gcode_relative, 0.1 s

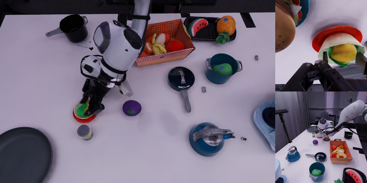R 802 -336 49, 31 -56 -77, 91 40 8, 54. Camera 1074 -137 721, -45 0 -89, 1 100 0

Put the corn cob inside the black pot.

G4 P0
